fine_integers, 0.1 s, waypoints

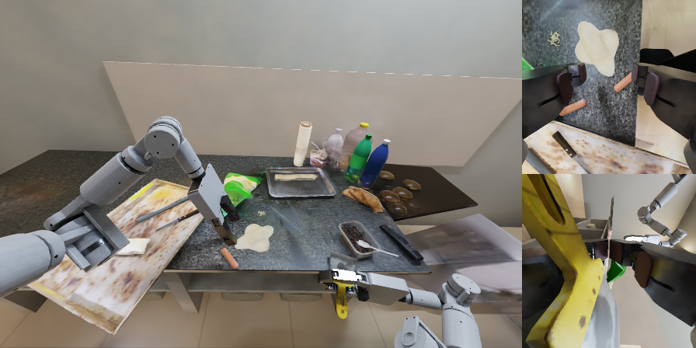R 371 -246 6, 18 98 0, -1 0 100, 10. L 503 89 111, 0 -34 -94, -100 0 0, 102. Base. Camera 61 1 724, 80 -2 -60, 0 -100 4
37081,-24611,633,1829,21155,21222,1017,50343,8929,11066,20308,-20408,3543,10170,0,0,0

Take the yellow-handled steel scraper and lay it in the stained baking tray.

36849,-23836,706,2056,21126,21270,990,50400,8922,11081,20306,-20433,3528,10195,-1,1,6
